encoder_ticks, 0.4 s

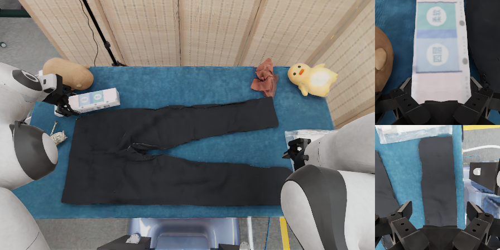R joints -1 -39 -1 -153 0 113 45, 337 -257 313, 0 1 -100, -100 3 0, 85. L joints 20 53 15 -82 -43 120 82, 631 540 23, 13 -40 -91, -95 -32 0, 85. Camera 235 3 852, 38 3 -93, 8 -100 0
2041,1599,2037,310,2051,3338,2562,85,2275,2646,2217,1118,1564,3410,2985,85

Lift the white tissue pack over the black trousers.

2041,1599,2037,310,2051,3338,2562,85,2274,2643,2217,1114,1563,3411,2986,45
